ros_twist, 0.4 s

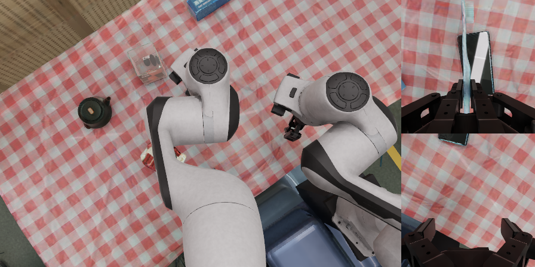R 341 -176 193, 0 0 -100, 59 -81 0, 85. L 503 -6 149, 0 0 -100, 26 -97 0, 9. Camera 372 87 1096, 6 -3 -100, -51 -86 0

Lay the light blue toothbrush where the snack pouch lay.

right_twist: {linear: {x: -0.026, y: -0.253, z: 0.026}, angular: {x: 0.00, y: 0.00, z: 0.00}}
right_gripper: {position: 0.085}
left_twist: {linear: {x: -0.043, y: -0.275, z: -0.019}, angular: {x: 0.00, y: 0.00, z: 0.00}}
left_gripper: {position: 0.000}
